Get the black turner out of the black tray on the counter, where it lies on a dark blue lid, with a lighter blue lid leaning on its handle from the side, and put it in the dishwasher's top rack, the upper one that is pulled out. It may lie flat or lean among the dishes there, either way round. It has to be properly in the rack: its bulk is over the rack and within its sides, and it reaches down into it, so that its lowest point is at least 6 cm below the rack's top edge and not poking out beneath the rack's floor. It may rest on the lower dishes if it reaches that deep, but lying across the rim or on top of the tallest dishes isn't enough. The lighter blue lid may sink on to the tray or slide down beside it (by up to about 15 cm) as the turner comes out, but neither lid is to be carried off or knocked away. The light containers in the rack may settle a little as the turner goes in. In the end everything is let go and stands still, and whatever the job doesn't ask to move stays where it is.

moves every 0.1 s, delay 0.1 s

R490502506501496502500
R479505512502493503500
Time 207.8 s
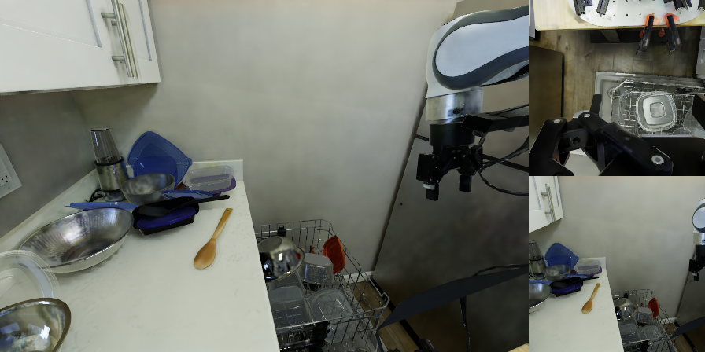C525 R599563353515596478404510475087e619485253

R467508519504488505500
R458510524504486506500
R454510526505484507500
R466507520503488505500
R466505521503488505495
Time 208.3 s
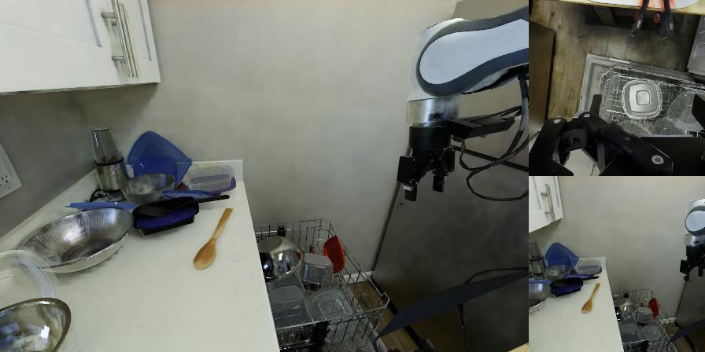C525 R587567359513598485408507462087e619483257

R463505524503487506495
R456505527504485507500
R464504522503488506500
R463505523503487506500
R461505524504486507500
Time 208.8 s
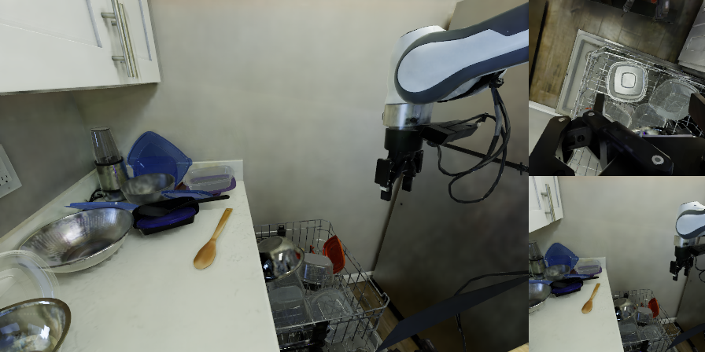C525 R576569366509599491414504449082e618482264

R455506527504485507500
R464504521503488506500
R462505522503488506500
R460506524503486506500
R455506527504484507500
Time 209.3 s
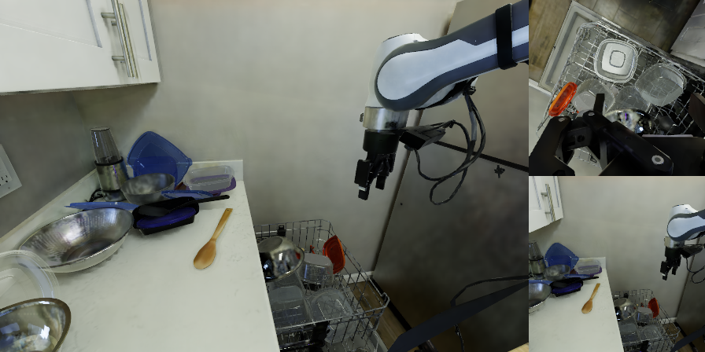C525 R564572373504600497423501436082e616480271

R463505522503488506500
R462505523503488506494
R459506525504486507494
R454506527504484507495
R462505522503488506500
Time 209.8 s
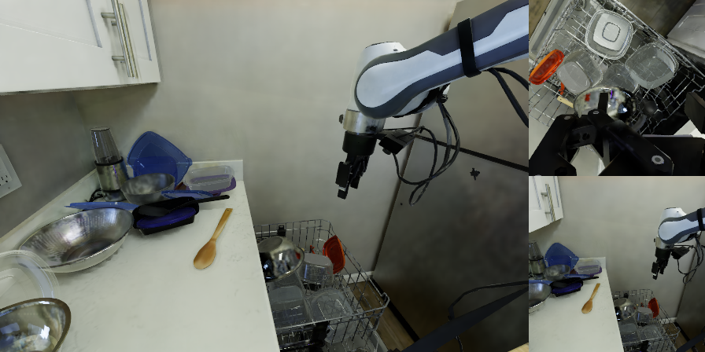C525 R551575381497600503434500424076e612480278

R461505523503488506500
R459506525504486506500
R454506527505484507500
R462505522503488506500
R461506523503488506500
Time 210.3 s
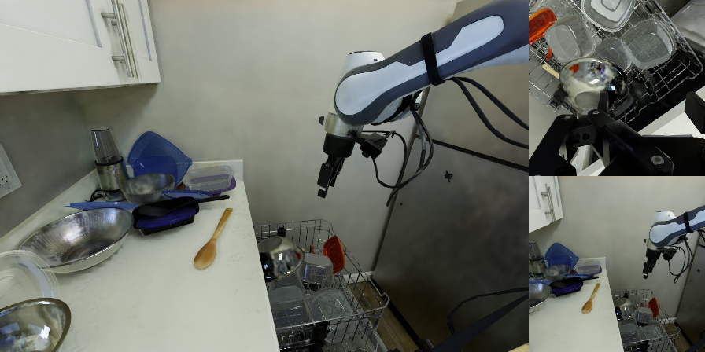C525 R538578388491599506447501415076e607480287

R459506525504486507500
R454506528505484508500
R462504522503488506500
R461505523503488506494
R458505525504486506494
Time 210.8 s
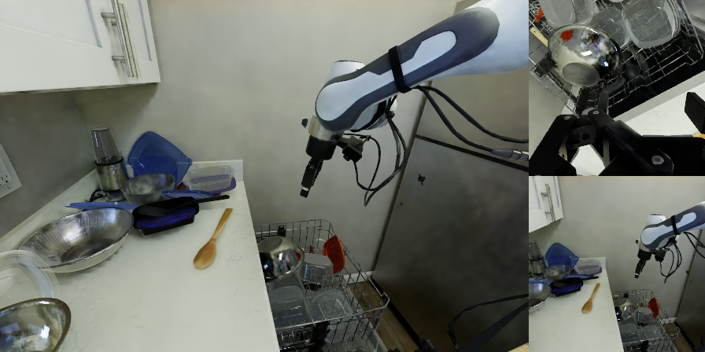C525 R527581395484598508460501408075e602482295

R452506528505484507495
R461505523504488506500
R459506524504487506500
R457506526504486507500
R452506528505485508500
